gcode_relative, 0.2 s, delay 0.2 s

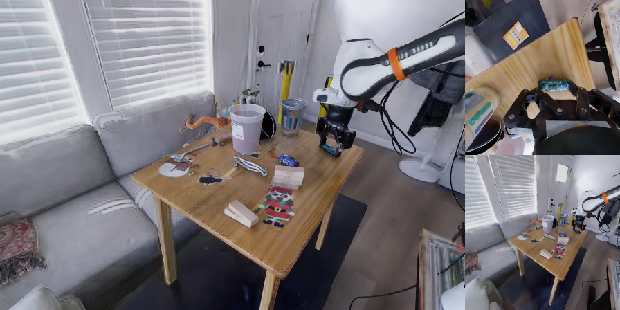R 460 -196 7, 0 1 -100, -86 52 0, 69. Camera 339 587 433, 47 -71 -53, -83 -56 1

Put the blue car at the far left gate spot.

G91 G1 X0.0 Y0.0 Z0.0 A0.1 B0.1 C-0.1 S88.0
